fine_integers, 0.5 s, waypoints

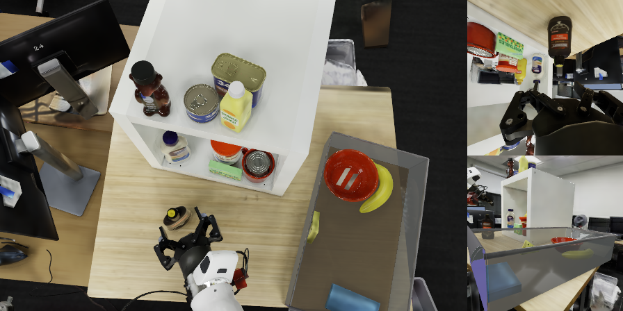R 479 105 217, 77 42 -48, -49 87 -4, 88. Camera 355 -24 1085, 31 0 -95, 2 -100 0
47856,10540,21734,-5584,20041,2727,8792

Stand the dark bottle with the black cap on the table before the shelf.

46895,10683,21676,-5301,20085,3232,8763
